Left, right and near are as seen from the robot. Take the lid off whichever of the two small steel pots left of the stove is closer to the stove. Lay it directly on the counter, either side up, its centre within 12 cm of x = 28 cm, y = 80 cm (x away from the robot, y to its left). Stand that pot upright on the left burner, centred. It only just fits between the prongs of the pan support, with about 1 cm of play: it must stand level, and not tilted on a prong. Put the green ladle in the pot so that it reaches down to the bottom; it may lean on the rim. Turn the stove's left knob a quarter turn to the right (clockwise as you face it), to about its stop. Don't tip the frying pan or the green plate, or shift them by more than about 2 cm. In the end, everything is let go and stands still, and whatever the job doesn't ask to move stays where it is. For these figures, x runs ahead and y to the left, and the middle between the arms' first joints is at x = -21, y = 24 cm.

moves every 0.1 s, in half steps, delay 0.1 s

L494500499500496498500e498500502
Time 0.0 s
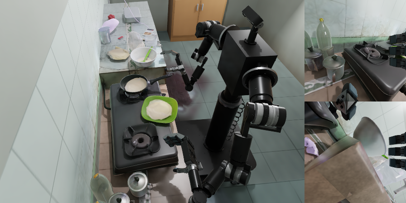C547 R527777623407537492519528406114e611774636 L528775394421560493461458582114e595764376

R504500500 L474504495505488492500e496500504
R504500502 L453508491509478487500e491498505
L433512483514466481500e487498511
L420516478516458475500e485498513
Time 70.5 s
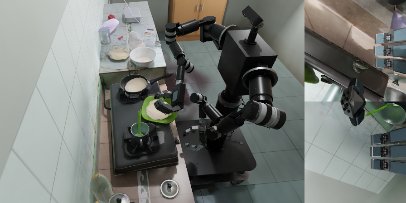C547 R506728466404471498493517598046e533698588 L554806452403520513516595474060e606763441

hold
hold
hold
hold
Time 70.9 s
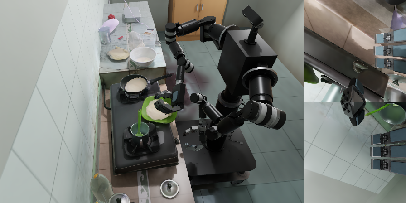C547 R506728466404471498493517598046e533698588 L554806452403520513516595474060e606763441

hold
hold
hold
hold
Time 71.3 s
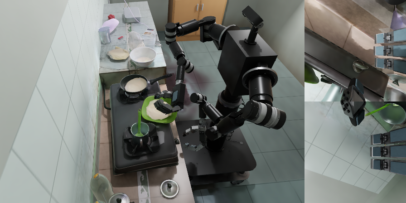C547 R506728466404471498493517598046e533698588 L554806452403520513516595474060e606763441

done
